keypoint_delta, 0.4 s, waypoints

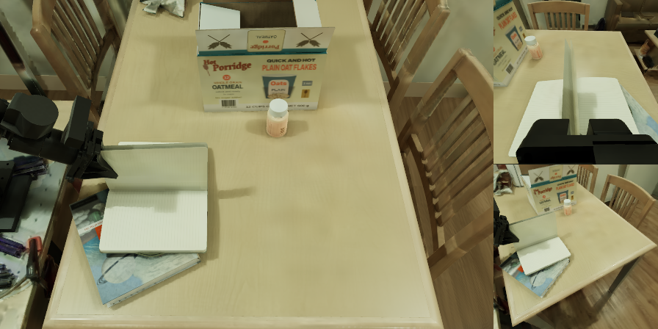R -268 711 473, 82 57 7, 6 2 -100, 2. Camera 825, 0 82 57, 100 0 0

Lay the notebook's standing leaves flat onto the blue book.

R474516507507495472503494481
